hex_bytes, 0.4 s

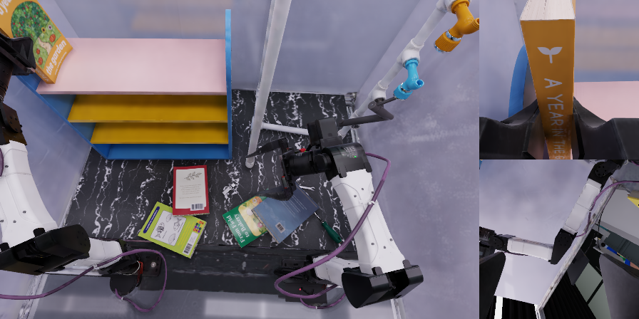R 56 581 239, -84 54 5, 26 48 -84, 96. L -481 386 479, -1 -15 99, 100 2 2, 22. Camera 903, 2 90 44, 100 -2 0

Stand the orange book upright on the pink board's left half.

80080080080080080007A8358207828097FA803A81
